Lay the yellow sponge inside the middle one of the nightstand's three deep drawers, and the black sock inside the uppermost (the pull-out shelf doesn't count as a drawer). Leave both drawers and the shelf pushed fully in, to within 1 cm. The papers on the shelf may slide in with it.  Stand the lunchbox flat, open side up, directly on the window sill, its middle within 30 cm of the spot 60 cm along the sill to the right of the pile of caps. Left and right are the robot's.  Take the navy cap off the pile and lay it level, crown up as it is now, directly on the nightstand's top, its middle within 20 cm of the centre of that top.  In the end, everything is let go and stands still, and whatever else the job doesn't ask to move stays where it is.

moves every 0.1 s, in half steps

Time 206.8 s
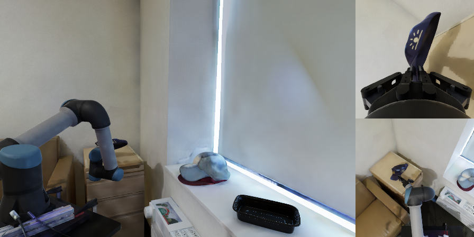C507 R366611620481512597554584500012

R496548501
R496534501
R496532499
R498522502
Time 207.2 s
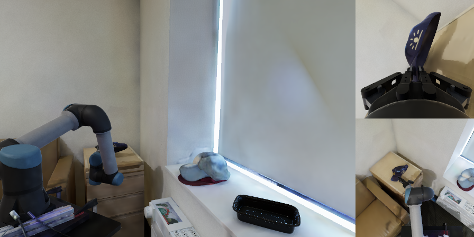C507 R366617620481512597554584500012

R498512502
R498506502
R496506499
R496506499
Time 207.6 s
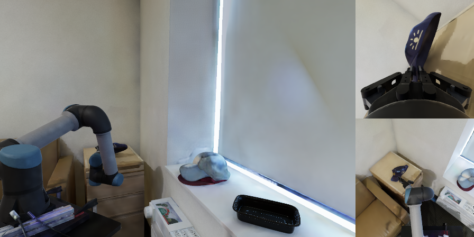C507 R366618620481512597554584500012

R498504500
hold
hold
R500502500498500500540
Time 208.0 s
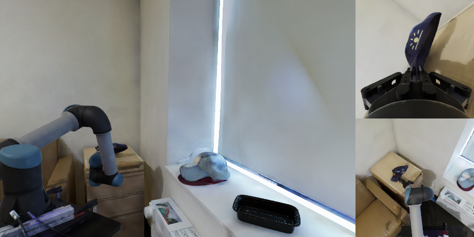C507 R366618620481512597554584500012

R500504500494500499540
R500506500488500497540
R500506500484500496532
R500506500482500496520
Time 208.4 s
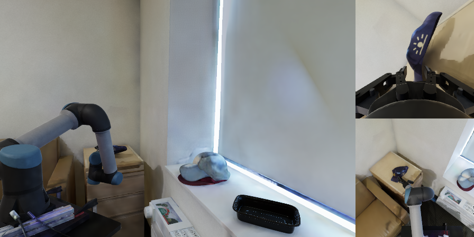C507 R366620620481520596555583493048

R500506500482500496509
R502502484488500497500
R505498468
R512490437
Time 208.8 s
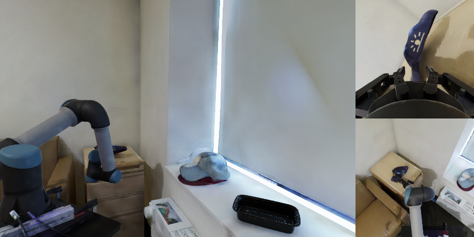C507 R366621617481527595556582488053

R519482416
R521454406
R520428412
R514428438
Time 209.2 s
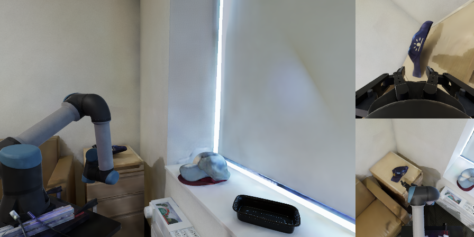C507 R369613601481527595556582488053

R512448458
R506474483
R504486491
R502494498
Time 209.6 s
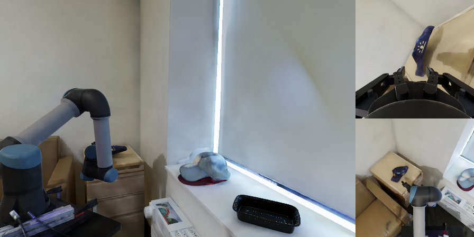C507 R370609597481527595556582488053

R502496498
R502496498
R502496498
hold
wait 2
